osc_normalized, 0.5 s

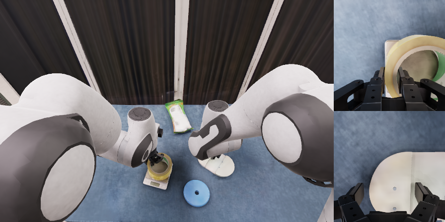R 466 -138 24, 0 -1 -100, -62 -79 1, 72. L 404 120 66, 0 -1 -100, -27 -96 0, 17. Camera 31 38 828, 66 0 -75, -1 -100 -2

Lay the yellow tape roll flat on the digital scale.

[-0.004, 0.000, 0.001, 0.000, 0.000, 0.000, 0.25, 0.000, 0.000, 0.000, 0.000, 0.000, 0.000, 0.16]
